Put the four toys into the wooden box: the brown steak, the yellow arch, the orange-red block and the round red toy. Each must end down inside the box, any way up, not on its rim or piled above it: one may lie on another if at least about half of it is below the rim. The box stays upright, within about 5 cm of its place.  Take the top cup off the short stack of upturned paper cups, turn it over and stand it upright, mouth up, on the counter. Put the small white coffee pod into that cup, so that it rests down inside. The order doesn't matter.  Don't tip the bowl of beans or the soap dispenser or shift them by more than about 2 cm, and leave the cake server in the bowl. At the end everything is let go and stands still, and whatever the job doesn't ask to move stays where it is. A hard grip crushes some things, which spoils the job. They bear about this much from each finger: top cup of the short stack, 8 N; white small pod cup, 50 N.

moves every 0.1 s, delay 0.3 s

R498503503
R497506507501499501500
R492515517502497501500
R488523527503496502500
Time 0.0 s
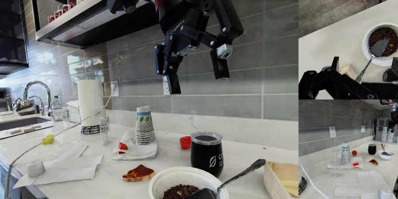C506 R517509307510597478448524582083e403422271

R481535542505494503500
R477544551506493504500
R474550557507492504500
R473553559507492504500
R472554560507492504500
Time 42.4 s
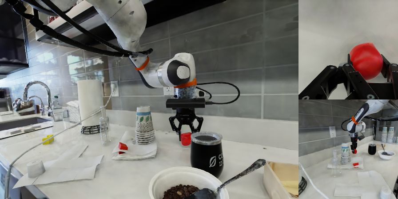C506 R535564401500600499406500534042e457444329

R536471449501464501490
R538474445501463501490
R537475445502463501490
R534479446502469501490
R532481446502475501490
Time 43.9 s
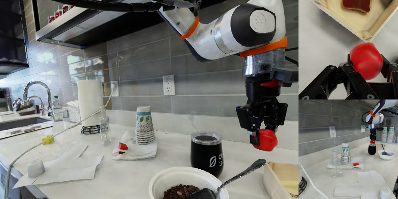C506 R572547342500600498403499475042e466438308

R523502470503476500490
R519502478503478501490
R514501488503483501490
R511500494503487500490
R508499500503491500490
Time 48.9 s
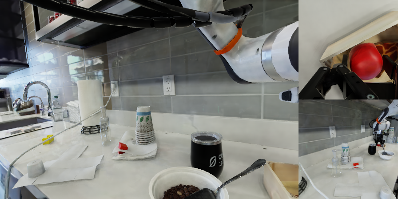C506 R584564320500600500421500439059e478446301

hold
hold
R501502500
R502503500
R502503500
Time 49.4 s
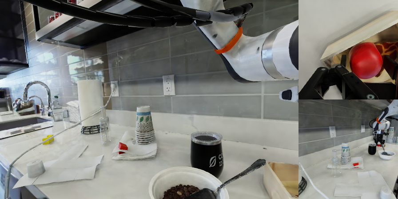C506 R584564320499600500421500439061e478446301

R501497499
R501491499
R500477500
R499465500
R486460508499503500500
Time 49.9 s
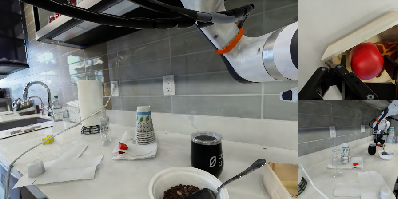C506 R584564320499600500421499439061e478446301

R472457516499505501500
R456455528499507502506
R442453536498509503506
R432454539498509504500
R426454540498509504500
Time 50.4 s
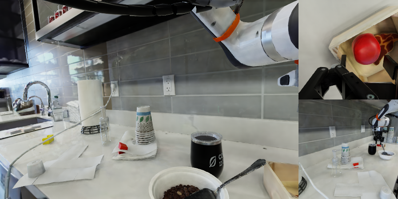C506 R583554324498600500420499440062e475443301

R421460537498508503500
R419466534498507502500
R416473531498506501500
R414478530498505500500
R412482528499504500500
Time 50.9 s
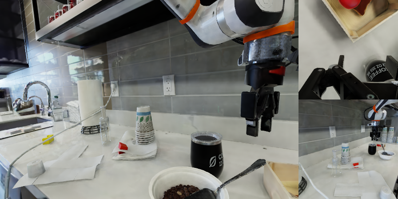C506 R563538342492600499415493448067e461433303

R412484527499503499500
R412487525499503499500
R412488525499502498500
R413491525500502498500
R413492525500502497500
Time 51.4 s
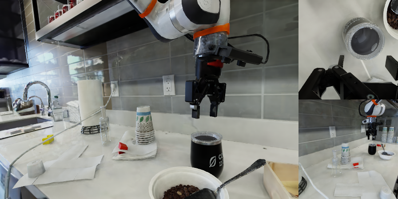C506 R535531358489599499413490451067e445425300

R414494525501502497500
R415495526502502497500
R416496527503502498500
R418497528503502498500
R419499529503502498500
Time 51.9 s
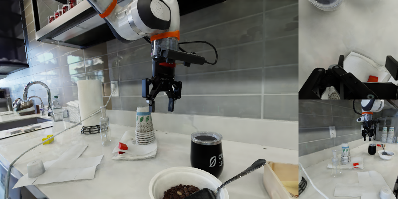C506 R504528371490599496413489451067e431421295

R420501529503502497500
R421503530504503498500
R422504531504503498500
R423506532504504499500
R425507533503505499500
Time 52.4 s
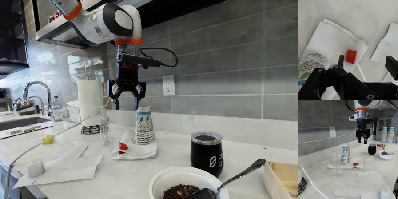C506 R474526384490599495414489450067e421420292

R426509535503505500500
R427511537503506500500
R428514540503507501500
R428515544502507502500
R428517547501508504500
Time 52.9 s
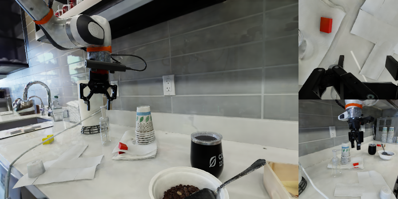C506 R444527396491600495413490451067e417420292

R429518549501508504500
R430520551501509505500
R431522551500509504500
R433525552499510504500
R433526553499510504500
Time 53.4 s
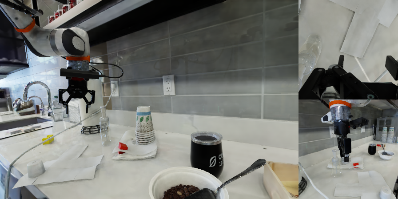C506 R415531410489599496411488457067e418421302

R433529555499511504500
R433530555499511505500
R437530553499511505500
R441529550499511505500
R452525544499510504500
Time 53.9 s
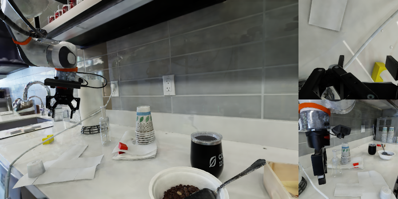C506 R389539425483598495407482467067e423428320

R461522539499509503500
R474516531500507501500
R483512524500506500500
R492507516501504499500
R498503510501503499500
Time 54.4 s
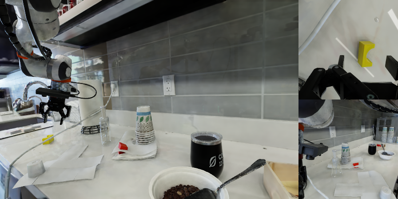C506 R369548439476597494406475478067e424439338

R501501506
R502500504501501498500
R502501502
R502501501
R502502500
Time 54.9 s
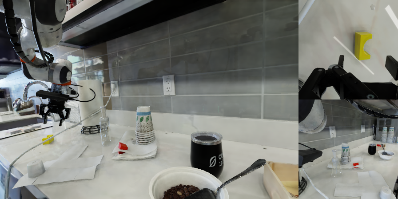C506 R365550443474596494406473481067e423444343

R501501500
hold
hold
hold
hold
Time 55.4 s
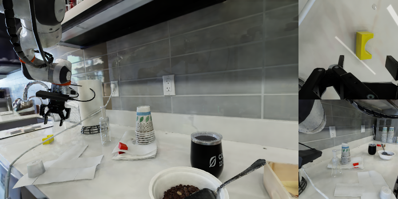C506 R366550444475597494405475481067e422444343

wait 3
R497502499
R494506498
R489519497501499500500
R486532496
R486541496
R487545496
R490540498
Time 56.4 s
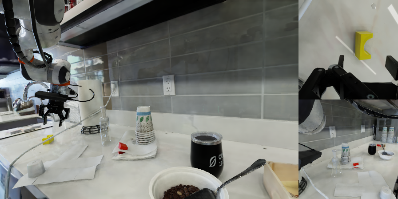C506 R364551444476597495405476481067e422445343

R493534499
R494526499
R495520499
R496513499
R497508500
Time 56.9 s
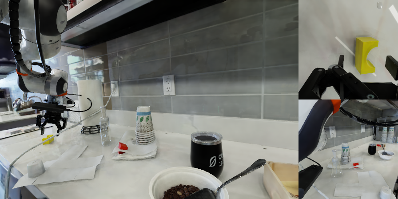C506 R361564442476597495405476480067e420449347

R498505500
R499504500
R499504500
R499505500
R499505499
R499504499
R499503499
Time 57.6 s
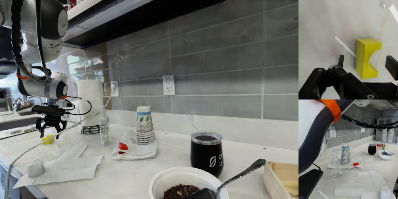C506 R360567442476597495405476480067e420451349

hold
hold
hold
hold
R500499499500500500460
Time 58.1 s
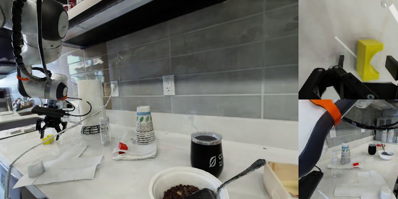C506 R360569442476597495405475480067e420451349

R500499499500500500460
R500499499500500500460
R500499499500500500460
R500499499500500500460
R500499499500500500464
R500499499500500500473
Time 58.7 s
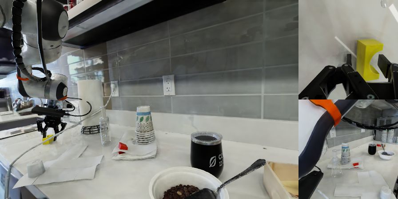C506 R359569442476597495405475480045e420451349

R500499499500500500483
R500499499500500500484
R500499499500500500484
R500499499500500500484
R500499499
